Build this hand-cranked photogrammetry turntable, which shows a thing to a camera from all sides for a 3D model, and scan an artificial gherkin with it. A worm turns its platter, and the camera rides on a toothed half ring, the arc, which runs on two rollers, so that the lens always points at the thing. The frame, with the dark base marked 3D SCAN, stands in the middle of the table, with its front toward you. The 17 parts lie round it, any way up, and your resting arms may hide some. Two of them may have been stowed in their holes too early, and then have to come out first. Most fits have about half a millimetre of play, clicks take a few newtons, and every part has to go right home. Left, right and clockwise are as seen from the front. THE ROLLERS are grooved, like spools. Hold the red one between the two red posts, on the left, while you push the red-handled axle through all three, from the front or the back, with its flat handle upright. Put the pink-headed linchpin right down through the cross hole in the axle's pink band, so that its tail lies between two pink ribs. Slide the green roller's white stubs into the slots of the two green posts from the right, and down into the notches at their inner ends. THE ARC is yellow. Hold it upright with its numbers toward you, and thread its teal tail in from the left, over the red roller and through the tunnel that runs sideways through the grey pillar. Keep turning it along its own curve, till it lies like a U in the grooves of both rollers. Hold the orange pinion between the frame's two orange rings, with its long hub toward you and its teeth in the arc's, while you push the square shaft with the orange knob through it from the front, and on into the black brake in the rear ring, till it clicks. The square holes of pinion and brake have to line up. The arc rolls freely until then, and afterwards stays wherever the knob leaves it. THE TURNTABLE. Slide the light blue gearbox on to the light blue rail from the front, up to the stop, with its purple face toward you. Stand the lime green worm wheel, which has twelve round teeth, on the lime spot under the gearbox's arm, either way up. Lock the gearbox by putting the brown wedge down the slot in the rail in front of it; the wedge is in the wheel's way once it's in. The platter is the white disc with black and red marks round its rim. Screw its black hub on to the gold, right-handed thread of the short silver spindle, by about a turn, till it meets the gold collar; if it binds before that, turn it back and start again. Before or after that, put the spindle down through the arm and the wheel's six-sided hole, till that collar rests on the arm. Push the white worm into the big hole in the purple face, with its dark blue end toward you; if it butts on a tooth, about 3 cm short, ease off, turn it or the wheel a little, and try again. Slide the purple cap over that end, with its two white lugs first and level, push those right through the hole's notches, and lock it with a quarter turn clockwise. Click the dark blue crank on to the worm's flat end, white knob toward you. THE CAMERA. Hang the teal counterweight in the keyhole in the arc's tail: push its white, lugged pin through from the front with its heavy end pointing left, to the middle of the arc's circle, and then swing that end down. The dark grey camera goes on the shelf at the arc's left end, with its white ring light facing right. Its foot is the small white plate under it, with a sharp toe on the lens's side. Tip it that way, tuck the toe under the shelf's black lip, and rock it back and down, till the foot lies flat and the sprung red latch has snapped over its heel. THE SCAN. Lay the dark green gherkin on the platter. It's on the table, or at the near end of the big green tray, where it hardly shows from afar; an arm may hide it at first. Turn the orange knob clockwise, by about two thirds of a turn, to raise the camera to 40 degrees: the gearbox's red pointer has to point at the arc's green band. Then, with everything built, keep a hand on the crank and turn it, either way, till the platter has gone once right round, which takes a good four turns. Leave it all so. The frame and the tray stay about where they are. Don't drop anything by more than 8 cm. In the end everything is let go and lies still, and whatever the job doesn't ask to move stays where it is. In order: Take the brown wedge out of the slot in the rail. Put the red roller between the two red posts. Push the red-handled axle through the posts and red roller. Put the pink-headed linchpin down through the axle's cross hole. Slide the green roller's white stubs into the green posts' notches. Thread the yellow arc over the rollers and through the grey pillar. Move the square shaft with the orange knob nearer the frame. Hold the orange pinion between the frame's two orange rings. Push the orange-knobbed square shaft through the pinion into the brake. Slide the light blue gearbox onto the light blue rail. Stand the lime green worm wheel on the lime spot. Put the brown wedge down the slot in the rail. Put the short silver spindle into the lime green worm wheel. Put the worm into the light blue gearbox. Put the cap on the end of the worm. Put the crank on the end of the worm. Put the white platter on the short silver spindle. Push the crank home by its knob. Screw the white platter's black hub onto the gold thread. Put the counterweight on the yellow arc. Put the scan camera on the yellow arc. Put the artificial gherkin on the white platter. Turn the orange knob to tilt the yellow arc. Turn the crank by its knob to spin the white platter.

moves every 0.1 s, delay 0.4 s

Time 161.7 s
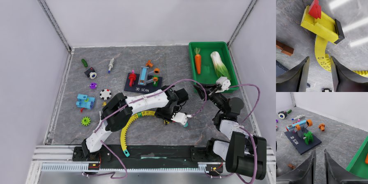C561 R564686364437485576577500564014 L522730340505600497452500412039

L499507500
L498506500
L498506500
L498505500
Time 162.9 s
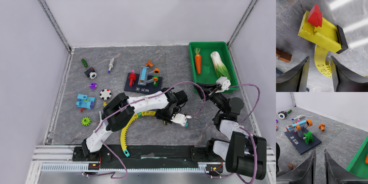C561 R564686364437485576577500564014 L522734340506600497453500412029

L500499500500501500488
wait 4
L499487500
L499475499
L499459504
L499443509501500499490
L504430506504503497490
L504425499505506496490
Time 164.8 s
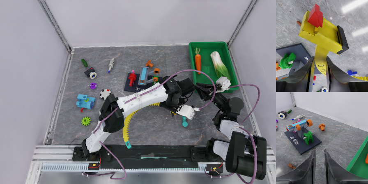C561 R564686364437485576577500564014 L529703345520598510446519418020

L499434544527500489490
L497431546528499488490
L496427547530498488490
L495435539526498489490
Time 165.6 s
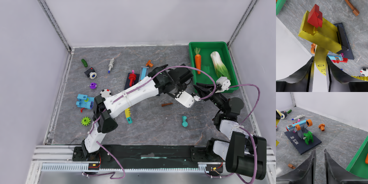C561 R564686364437485576577500564014 L531681363533585542443553437020

L486430538527494489490
L481423541529492489490
L484436529523493491490
L481433533526491491490
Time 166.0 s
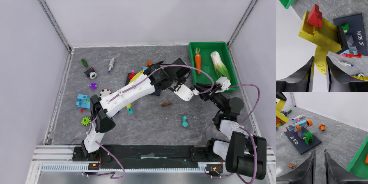C561 R564686364437485576577500564014 L531674371536577553446564445020

L476429537529490491490
L477433532526490491490
L471428534529488490490
L476435524524490491490
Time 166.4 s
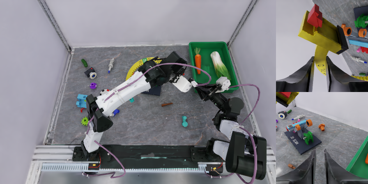C561 R564686364437485576577500564014 L529664379538566565450574454020

L472432526527489490490
L467429528530486489490
L469435523526487490490
L464431525529485489490
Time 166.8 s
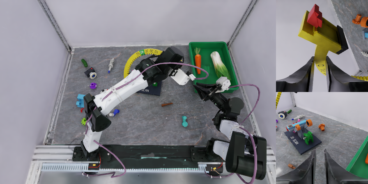C561 R564686364437485576577500564014 L526658387535554576454581464020

L471435517524488489490
L465442516527486488490
L459445516529484487490
L456461509530484485490
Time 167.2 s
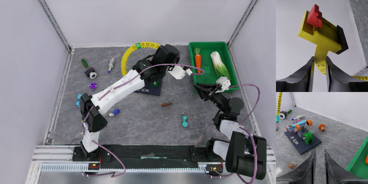C561 R564686364437485576577500564014 L522653393531542585457586473020

L457467504529485483490
L462468499527488482490
L470458497525490482490
L477453496522492482490
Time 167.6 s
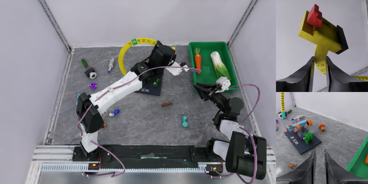C561 R564686364437485576577500564014 L516653398525529592460590483020

L480453494519493483490
L482458492517494485490
L484460492514495487490
L488462493513495489490
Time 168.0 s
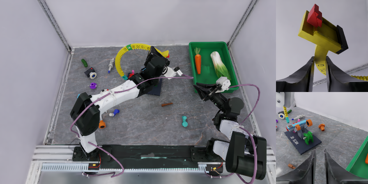C561 R564686364437485576577500564014 L512660398522517596465593491020

L490461494512495489490
L491463495511495490490
L493468495510496491490
L496471495509497491490
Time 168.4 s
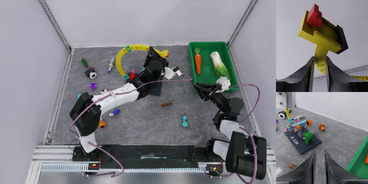C561 R564686364437485576577500564014 L510661398521511597469595496020

L498474495509497492490
L498475495508497492490
L498476496508497493490
L497477497507498493490
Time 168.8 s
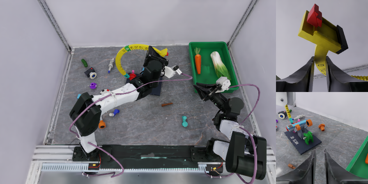C561 R564686364437485576577500564014 L510659398520508598471596498020

L497478497507498493490
L497478497507498493490
L497478497507498493490
L497479497506498493490
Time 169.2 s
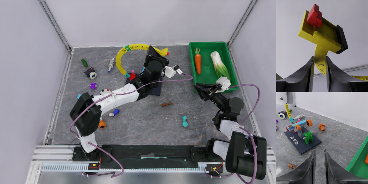C561 R564686364437485576577500564014 L510658397520507598472596499020

L497482498505498495490
L498486499504499496490
L498489499503499497490
L498492500
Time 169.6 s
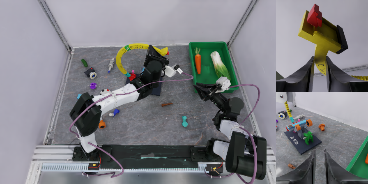C561 R564686364437485576577500564014 L510656397519504598474597501020

L499494500
L499496500
L500496500
L500496500
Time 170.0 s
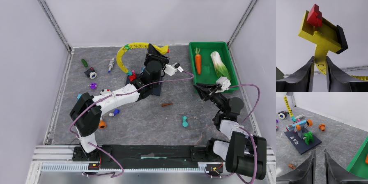C561 R564686364437485576577500564014 L509654396518500598478597504020

L500497500
hold
hold
hold
L496499502499500499490
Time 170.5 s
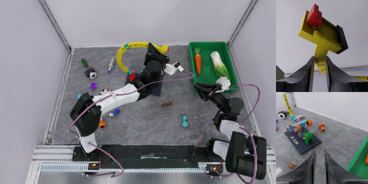C561 R564686364437485576577500564014 L509652397517499598478597505020

L492497503498499496490
L489496504498499494490
L488495503498500491490
L485494502498500489490
L482494503498500487490
L481496504498500487490
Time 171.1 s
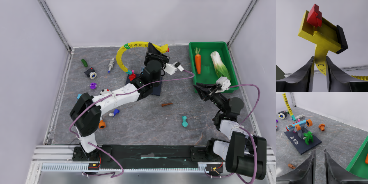C561 R564686364437485576577500564014 L509653397517500598478598504020

L483500505497500488490
L485505505497501489490
L486509505496502489490
L485510504496502489490
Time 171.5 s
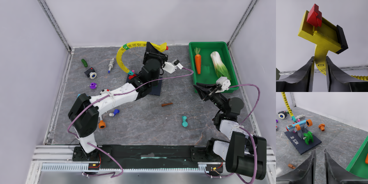C561 R564686364437485576577500564014 L506650397516499599487599503020

L484511504496502488490
L483512504495502487490
L483513504495502487490
L483514504495502486490
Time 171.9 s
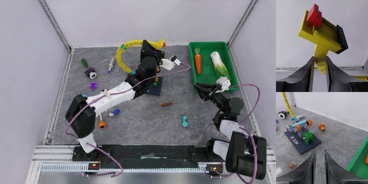C561 R564686364437485576577500564014 L503649398516498599496600502020

L484514504495502486490
L484514504495502485490
L484514504495502485490
L484515504495502485490
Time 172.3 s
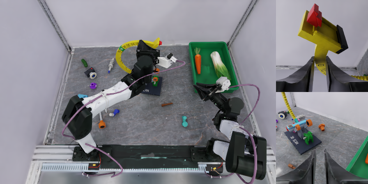C561 R564686364437485576577500564014 L499649398515498599507600500020

L484516504496502485490
L484517504495503482490
L485520505495504480490
L485523506494504478490
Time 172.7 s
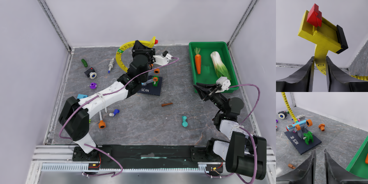C561 R564686364437485576577500564014 L494650399515499599518598498020

L486525506494504477490
L492520504495504481490
L500500500500500500490
L500500500500500500490
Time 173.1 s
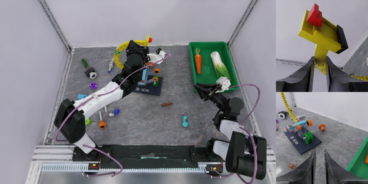C561 R564686364437485576577500564014 L488651400514499599530595496020

hold
L499502502
L506504501499501501490
L513506500499503502490
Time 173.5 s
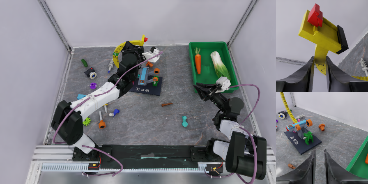C561 R564686364437485576577500564014 L486651400514499599535594496020

L517507501499503504490
L520508501498503505490
L519509502499502508490
L518509502499501509490
L516509502499500510490
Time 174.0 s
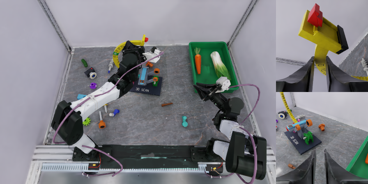C561 R564686364437485576577500564014 L487651400516499599533594496020

L514509502500500510490
L512508503500499510490
L511508503500499510490
L510508503500499509490
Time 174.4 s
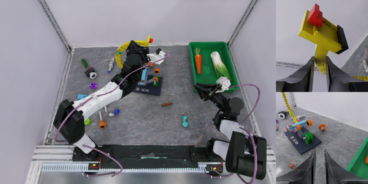C561 R564686364437485576577500564014 L492650399518499598527596496020

L508508503499499506490
L505509503499499504490
L504509504
L503510504
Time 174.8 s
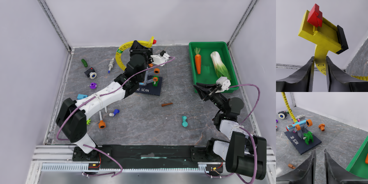C561 R564686364437485576577500564013 L495650399518499598518598497020

L504511504
L504510504
L502506503
L501502501
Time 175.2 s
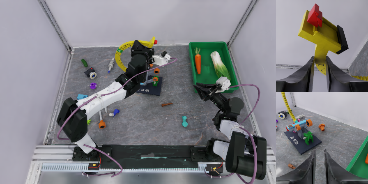C561 R564686364437485576577500564013 L495650399517499598516599498020

hold
hold
L495503502499499496490
L491506503499498492490
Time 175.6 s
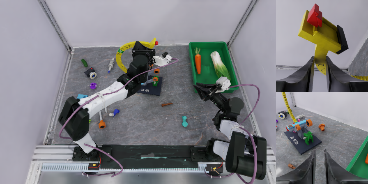C561 R564686364437485576577500564013 L496652399517501598515599497020

L488507504498499489490
L486508503498499487490
L483509504498499486490
L481509503498500485490
L479510503497500482490
L477513503496501480490
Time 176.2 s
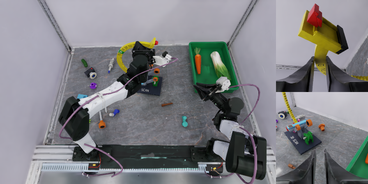C561 R564686364437485576577500564013 L496653400517501599520598496020

L478515503495501479490
L479517503495502478490
L481519502494502478490
L484520501494503480490
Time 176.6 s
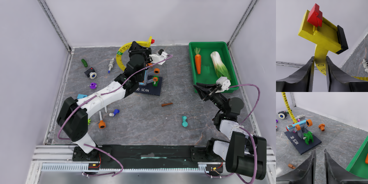C561 R564686364437485576577500564013 L491653401515500599530595496020

L487519500495503483490
L492518499495503486490
L493518499495503487490
L492516499495502488490
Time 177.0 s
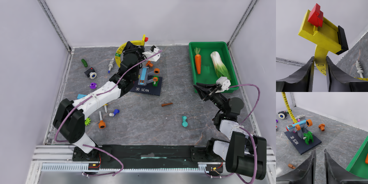C561 R564686364437485576577500564013 L485654402514499599544590495020

L489515499496502489490
L488514499496502489490
L490512498496502491490
L493511498497502494490
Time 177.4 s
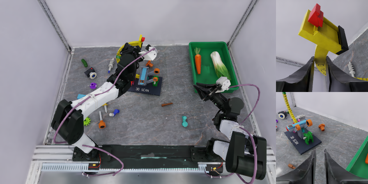C561 R564686364437485576577500564013 L484657403515499599553584492020

L495510497497502496490
L496509497497502496490
L495509497497502496490
L495509497497502496490
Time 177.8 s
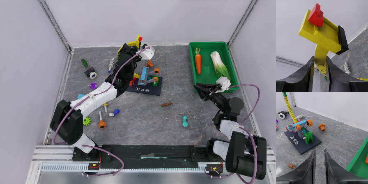C561 R564686364437485576577500564013 L482658403515499599558581492020

L496508497497502497490
L499507497
L500505498
L501504499
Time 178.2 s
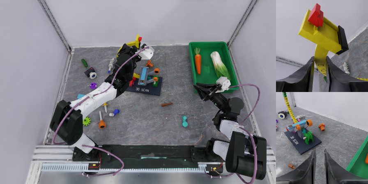C561 R564686364437485576577500564013 L481658403515499599561579491020

L501504499
L501504499
L501504499
L501504500
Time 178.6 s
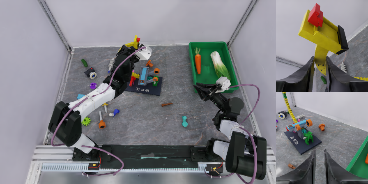C561 R564686364437485576577500564013 L481659403516500599563577490020

L501504500
L501504500
L501504500
L501504500
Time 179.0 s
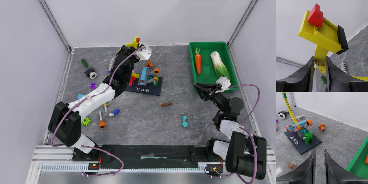C561 R564686364437485576577500564013 L481659402516500599562578489020

L501504500
L501503500
L501503500
L501503500
L501503500
L501503500
L501503500
L496507501499499496490
L491511502498499491490
L488516502497499486490
L485519503497499482490
L485520504496499480490
L486521505496500480490
L487525506495501478490
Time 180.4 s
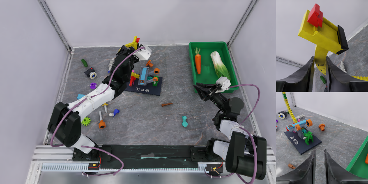C561 R564686364437485576577500564013 L479660402517500599566575489020

L488526505495501477490
L488529505495501475490
L489530505495501474490
L489531504495501473490
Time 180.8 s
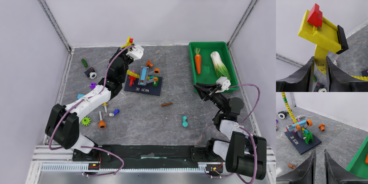C561 R564686364437485576577500564013 L474664403515501599578562488020

L490531504495501473490
L492532504495501473490
L494533504495501473490
L496534505496501472490
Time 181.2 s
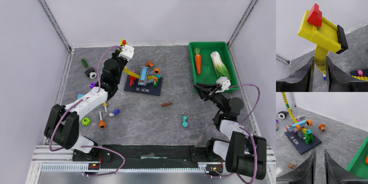C561 R564686364437485576577500564013 L469671404515502599590541485020

L498535505496501471490
L501534504496500471490
L503533504496500472490
L505532503496500472490
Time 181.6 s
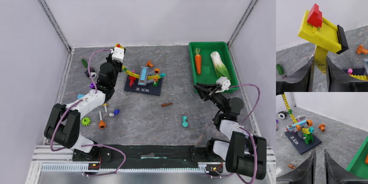C561 R564686364437485576577500564013 L466680404517503599597516483020

L507533502496501472490
L510530501497501473490
L511526500497501476490
L511521500498501480490
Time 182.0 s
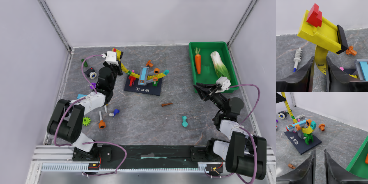C561 R564686364437485576577500564013 L466689404517503599598489484020

L508514501499501486490
L507512501500501488490
L506509500500500490490
L507509500500500490490
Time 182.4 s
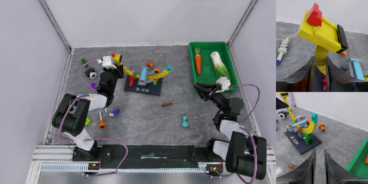C561 R564686364437485576577500564013 L468698404517504598593466485020

L507509500500500490490
L507509500501500490490
L507509500501500490490
L505506500501500493490
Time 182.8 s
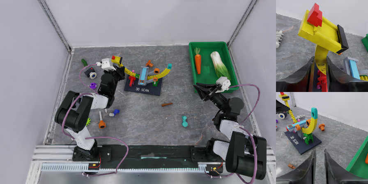C561 R564686364437485576577500564013 L469701404518505598589456486020

L504503501502499496490
L502500501
L502500501
hold
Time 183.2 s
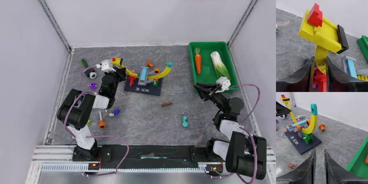C561 R564686364437485576577500564013 L470704404519505598584448486020

hold
hold
L501498501
L501498501
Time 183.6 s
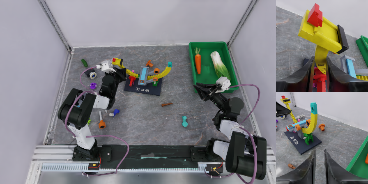C561 R564686364437485576577500564013 L471704404519505598584447486020

L500498501
L500498501
L501498501
L501500501500500500490
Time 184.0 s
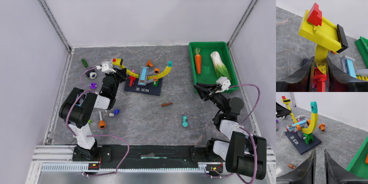C561 R564686364437485576577500564013 L471705404518503598583446486020

L500503501
L501503500
L501503500
L500503500
L500503500
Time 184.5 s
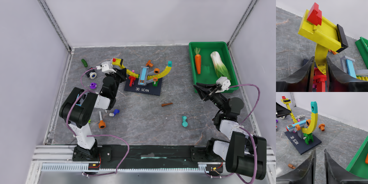C561 R564686364437485576577500564013 L471705404518503598583446486020

L500503500
L500503500
L500503500
L500503500
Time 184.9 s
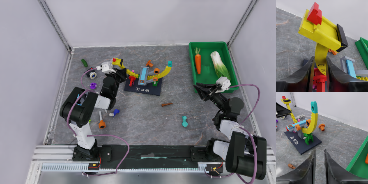C561 R564686364437485576577500564013 L471705404518502598583446486020

L500503500498500499516
L500503500498500499516
L500503500498500499514
L497497502
L496494502
L496493502
L498493502
